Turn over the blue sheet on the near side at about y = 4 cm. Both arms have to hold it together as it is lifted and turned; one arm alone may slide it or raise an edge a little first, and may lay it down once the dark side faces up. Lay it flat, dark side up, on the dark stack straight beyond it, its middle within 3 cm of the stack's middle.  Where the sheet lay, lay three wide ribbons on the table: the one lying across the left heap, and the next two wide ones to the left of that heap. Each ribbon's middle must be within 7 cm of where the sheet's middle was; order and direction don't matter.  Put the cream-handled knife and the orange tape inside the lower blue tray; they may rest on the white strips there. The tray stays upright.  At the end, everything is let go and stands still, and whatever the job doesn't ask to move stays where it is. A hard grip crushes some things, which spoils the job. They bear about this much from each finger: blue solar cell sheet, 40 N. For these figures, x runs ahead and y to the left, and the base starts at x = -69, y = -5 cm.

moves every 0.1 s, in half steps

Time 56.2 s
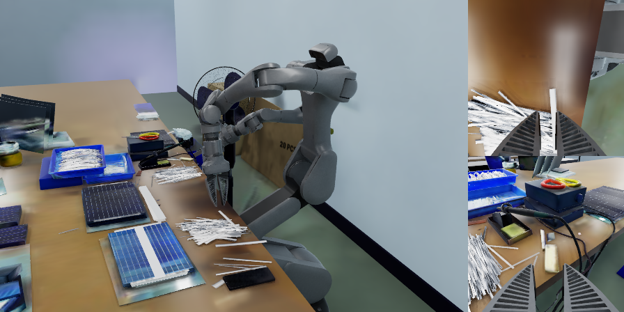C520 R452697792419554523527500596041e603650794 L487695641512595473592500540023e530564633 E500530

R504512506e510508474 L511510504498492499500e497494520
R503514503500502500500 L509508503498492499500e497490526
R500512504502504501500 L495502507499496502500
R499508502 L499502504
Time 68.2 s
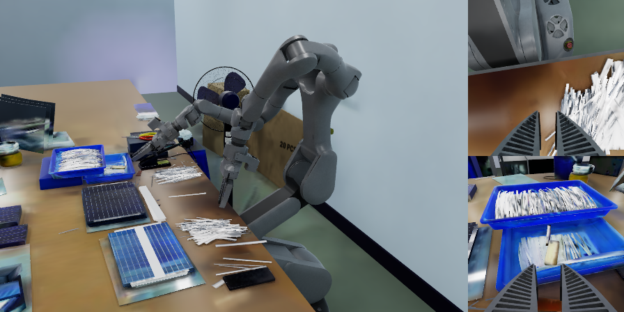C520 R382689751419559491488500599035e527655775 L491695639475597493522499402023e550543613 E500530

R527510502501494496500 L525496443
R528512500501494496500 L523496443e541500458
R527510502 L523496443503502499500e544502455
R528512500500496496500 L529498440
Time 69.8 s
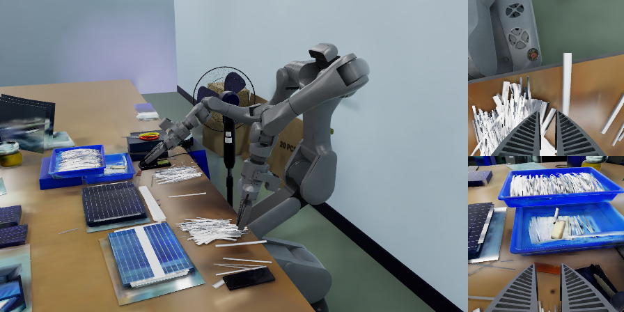C520 R396692752424563483479500598035e535655788 L508697599477597495518499402023e581552588 E500530

R513512499 L517514478
R512510496501496498500 L513512481
R510506497 L507506486e517524487
R509506499 L507504488e520526486
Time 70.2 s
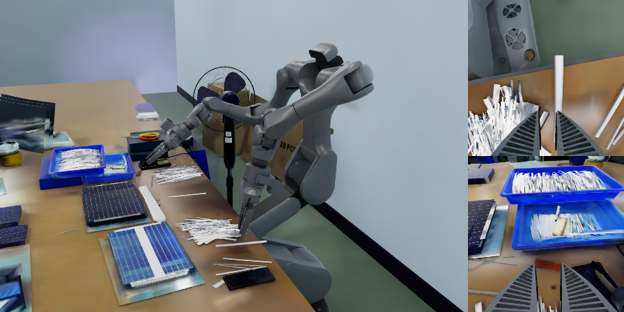C520 R398693751425563483477500597035e535655789 L509698596476597495518499402023e585556585 E500530

R509508499 L514512486
R509508499e506494517 L511510487
R509506499e506492519 L509506488
R506506502 L507504492
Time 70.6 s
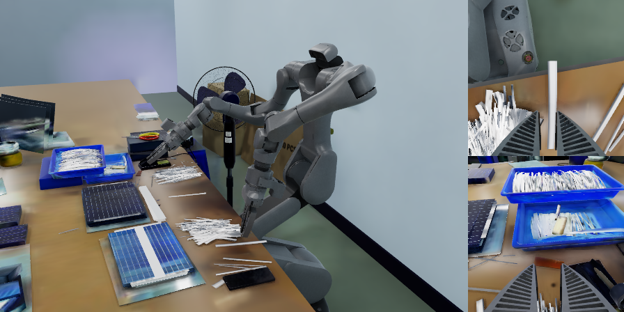C520 R399693752425563483477500597035e536654791 L511700594477597495518500402023e588559584 E500530

R505508498 L501500496
R504506495
R504506495 Le501508496
R503504497 Le501508496
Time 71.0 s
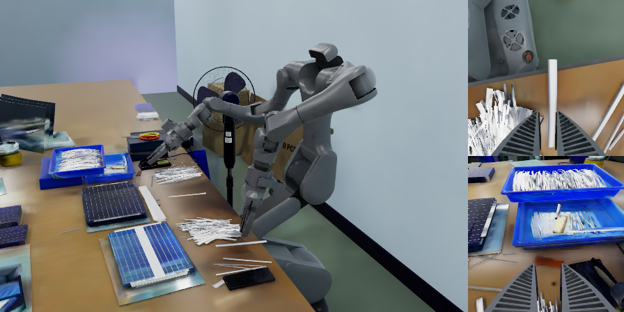C520 R399693752425564482477500597035e536654792 L511700594477597496518500402023e588559584 E500530

R503502499 L506502496
L501500496
hold
hold
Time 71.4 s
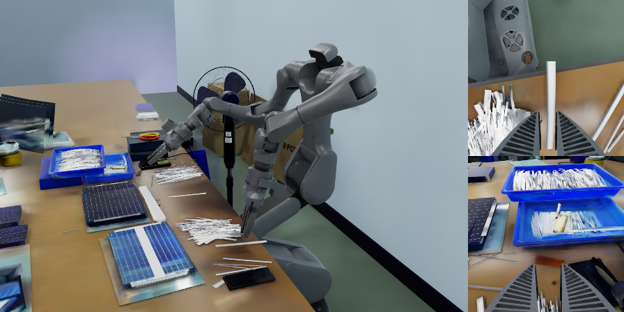C520 R399694751425564482477500597035e536654791 L511700593477597495519500402023e588560584 E500530

hold
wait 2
R480516497 L505512498
R458532493 L508522495501498498500
R444526501 L506524496
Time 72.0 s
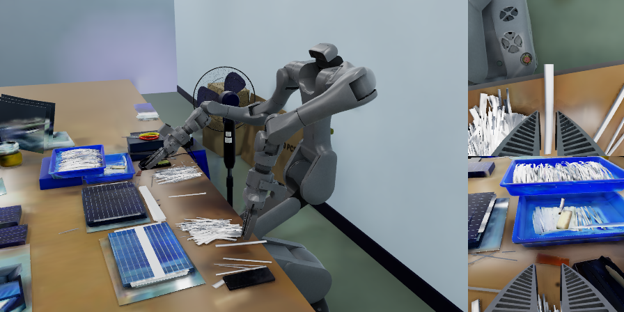C520 R396699750426565482476500597035e534654790 L512703592478597495519500402023e588561584 E500530

R442518502501504503500 L504520495
R449516500 L501514498
R455512496 L500512500
R469510497 L501510503e506512496
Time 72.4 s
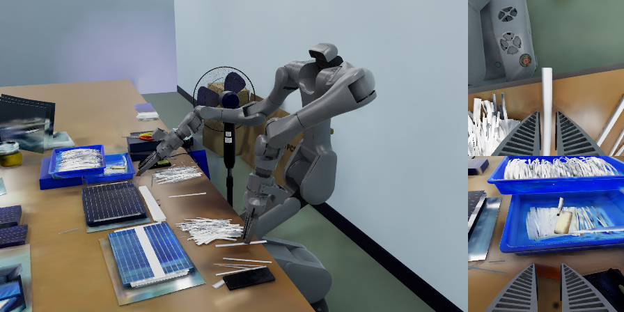C520 R387704749425564483478500597035e529653786 L512705592478597495519500402023e587562583 E500530

R481506499 L501506503e508512496
R493506502 L509508503
R499506502 L509506503
R504508501 L511506504
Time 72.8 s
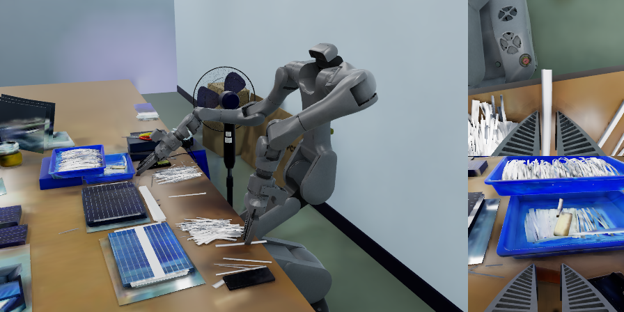C520 R386705749425563483478500598035e528653785 L514706592478597495520500402023e589564583 E500530

R506512502 L513506505
R510510495500512500500 L511504506
R515508488501522498500 L512504507
R522510476499528497500 L511504506500498500495
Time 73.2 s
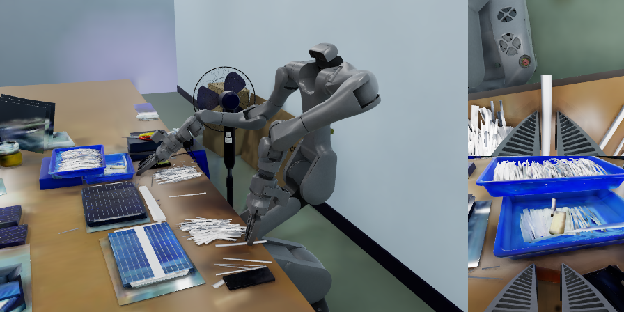C520 R387705749422562493490498599035e530656779 L515707592477597495520500402022e590565582 E500530

R523510466497532497500 L507504505500498500495
R524510458495534496500 L505504504501500498491
R525510456497534497500 L506504502501500498491
R523508455497534497500 L506504502501500498493
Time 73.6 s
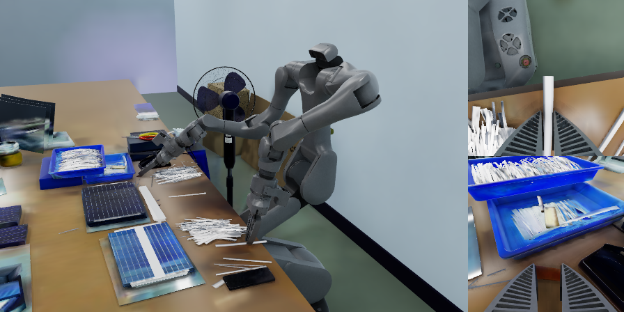C520 R391705746423563514517499599035e533659760 L515707592477597495520500402013e591565582 E500530

R521508454497534497500e511494372 L506504502501500498494
R515508454496530499500e508482373 L507500494501500498495
R514510450494528498500 L507494486501500498495
R505502468495514496500 L508488484500500500495
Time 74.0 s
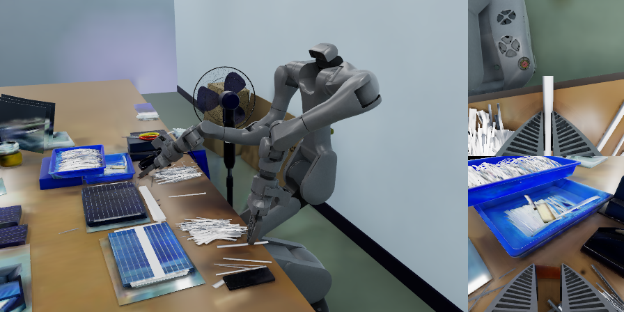C520 R393705741428562529537499593035e534657741 L516707591479598495520499402010e591565582 E500530

R496492482 L502482488499500502495
R510476489e511488459 L499468497502500501506
R526458488e528490448 L497458503
R524476475 L496470505
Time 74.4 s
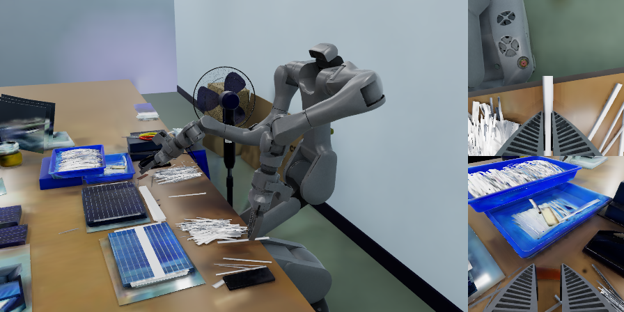C520 R395699737428564528537500593035e535655733 L517701589478597495520499402010e595564582 E500530

R511498493 L496488505
R504504506 L500498506
R502504507 L502500507
R500502504 L502500507
